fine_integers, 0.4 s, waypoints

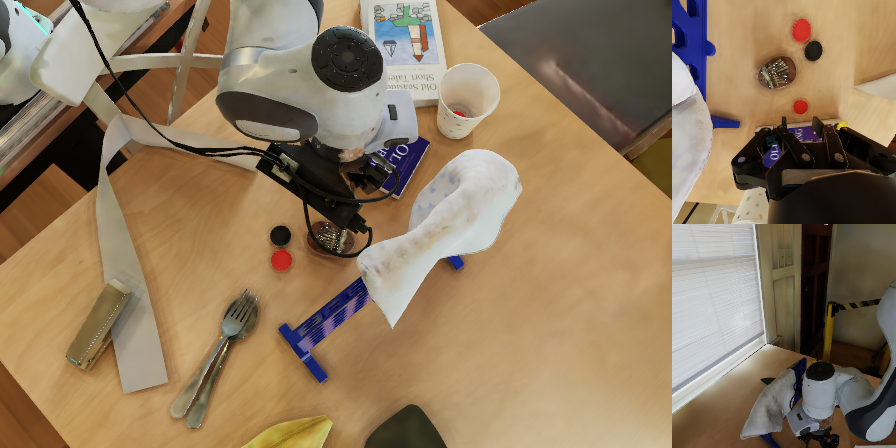R 494 197 54, -1 -1 -100, -100 -7 1, 51. Camera 687 -45 941, -16 20 -97, 77 64 0
49430,19665,5406,22958,-21318,-24,5051

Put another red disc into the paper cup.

48511,18048,3159,23784,-20360,18,5007
